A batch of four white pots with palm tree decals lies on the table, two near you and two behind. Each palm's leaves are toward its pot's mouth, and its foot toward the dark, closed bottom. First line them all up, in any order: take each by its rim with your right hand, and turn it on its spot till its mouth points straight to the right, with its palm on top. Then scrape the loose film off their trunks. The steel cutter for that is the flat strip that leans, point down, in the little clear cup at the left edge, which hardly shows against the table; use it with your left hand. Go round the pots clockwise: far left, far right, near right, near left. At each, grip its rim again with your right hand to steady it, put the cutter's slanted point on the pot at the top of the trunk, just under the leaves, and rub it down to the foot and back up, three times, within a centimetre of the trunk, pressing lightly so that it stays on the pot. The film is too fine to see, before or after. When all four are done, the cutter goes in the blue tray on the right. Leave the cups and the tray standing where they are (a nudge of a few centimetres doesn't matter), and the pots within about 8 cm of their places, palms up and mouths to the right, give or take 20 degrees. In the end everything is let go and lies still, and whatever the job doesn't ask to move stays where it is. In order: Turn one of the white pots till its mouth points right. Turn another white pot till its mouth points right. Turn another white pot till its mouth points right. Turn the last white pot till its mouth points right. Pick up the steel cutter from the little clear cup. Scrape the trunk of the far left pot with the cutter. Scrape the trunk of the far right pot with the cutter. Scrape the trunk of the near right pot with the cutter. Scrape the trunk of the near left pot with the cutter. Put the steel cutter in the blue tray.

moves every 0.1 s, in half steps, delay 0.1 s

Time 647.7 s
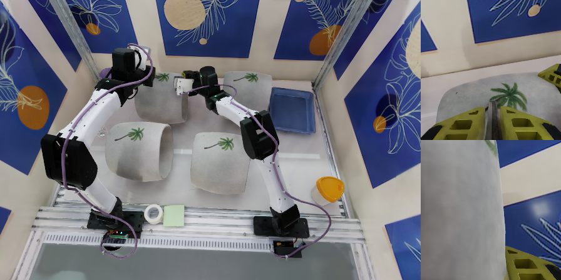C559 R470685443432521570516411542011 L444658425520547586597501477010

L461514480492492502490
L460514474492492500490
L460516470490492501491
L458516468490492501490
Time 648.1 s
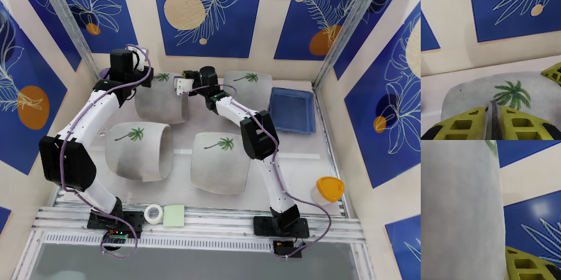C559 R470685443432521570516411542011 L441658423519547586598500479010

L456518466490492501491
L448520467490490501491
L444520471492488500491
L449520477492488500491
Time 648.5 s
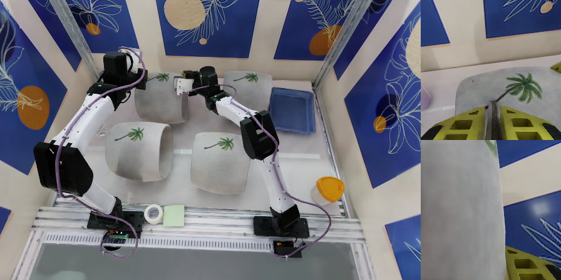C559 R470685443432521570516411542011 L435659420515547587599500483010

L455518483492490500491
L497506488496502498490
L535494488500514496491
L545490489500516494491
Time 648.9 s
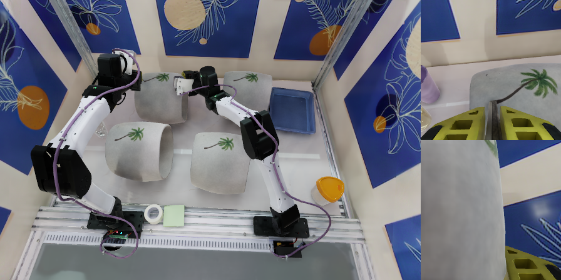C559 R470685443432521570516411542011 L431659420512548587599501486010

L550486501500516496491
L559484511502516496491
L565484520502518496491
L562488526500516496491
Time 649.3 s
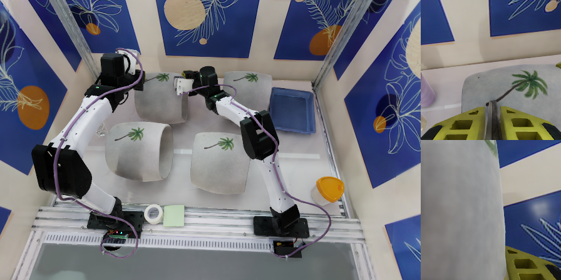C559 R470685443432521570516411542011 L438658421516547587598501481010

L558490527500514496491
L558494525498516496491
L553496517498514496491
L547496511498514496491
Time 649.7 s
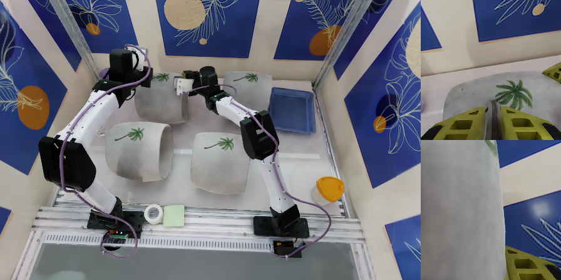C559 R470685443432521570516411542011 L444658425520547586597501477010

L508502496496504498491
L471510484492494500491
L461512480492492500491
L460514474492492500491
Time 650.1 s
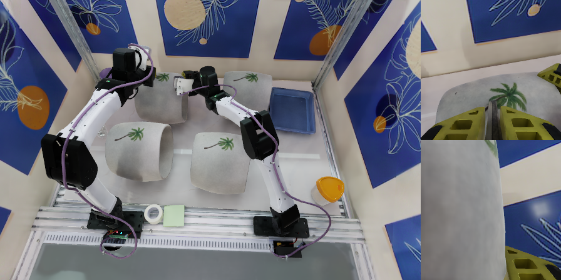C559 R470685443432521570516411542011 L443658424519547586597501478010

L460514470492492500491
L460516468490492501491
L458518466490492501491
L448518469490490501491
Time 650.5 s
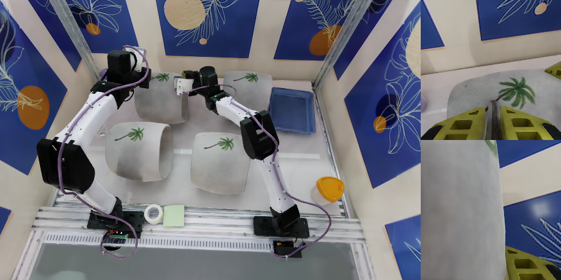C559 R470685443432521570516411542011 L439658422517547587598501480010

L442520471492488500491
L447520477492488500491
L455518483492490500491
L499506486496502496491
